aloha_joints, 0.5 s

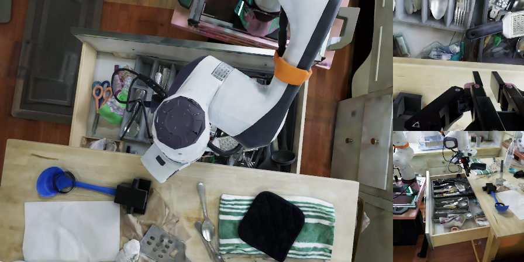R joints -8 -5 -5 -135 6 140 -30, 520 -106 82, 16 4 -99, -23 97 0, 19. Camera 477 -90 751, -3 -1 -100, -28 96 -1
[-0.134, -0.083, -0.093, -2.360, 0.097, 2.437, -0.531, 0.22]

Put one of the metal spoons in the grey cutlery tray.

[-0.030, 0.363, -0.016, -1.761, 0.012, 2.147, -0.464, 0.21]
